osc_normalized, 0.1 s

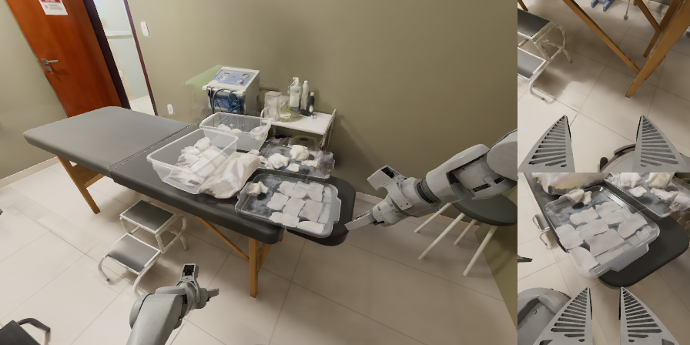R 491 -290 136, 39 26 -88, 56 -83 0, 49. L 428 233 -200, 48 1 -88, 2 -100 1, 119. Base. Camera 53 25 648, 81 -1 -59, 0 -100 2

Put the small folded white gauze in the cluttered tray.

[0.000, 0.000, 0.000, 0.000, 0.000, 0.000, 0.18, 0.000, 0.000, 0.000, 0.000, 0.000, 0.000, -0.99, 0.032, -0.005, 0.010]
